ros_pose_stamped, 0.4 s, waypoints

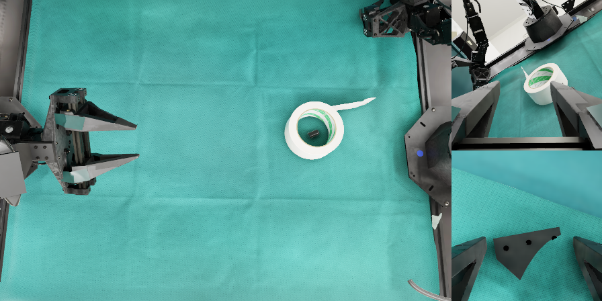R 339 -338 14, 66 25 -71, 36 -93 0, 72. L -32 142 243, 0 -100 0, -83 0 -56, 40. Camera -156 11 814, 20 -2 -98, 2 -100 2
right_pose: {position: {x: 0.3391, y: -0.3376, z: 0.0145}, orientation: {x: -0.908, y: -0.169, z: -0.377, w: 0.070}}
right_gripper: {position: 0.0718}
left_pose: {position: {x: -0.0320, y: 0.1419, z: 0.2434}, orientation: {x: 0.331, y: -0.626, z: 0.624, w: 0.330}}
left_gripper: {position: 0.0395}

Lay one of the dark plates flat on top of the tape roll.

right_pose: {position: {x: 0.3332, y: -0.3386, z: 0.0104}, orientation: {x: -0.912, y: -0.172, z: -0.365, w: 0.067}}
right_gripper: {position: 0.0187}
left_pose: {position: {x: -0.0317, y: 0.1423, z: 0.2437}, orientation: {x: 0.332, y: -0.626, z: 0.622, w: 0.335}}
left_gripper: {position: 0.0402}
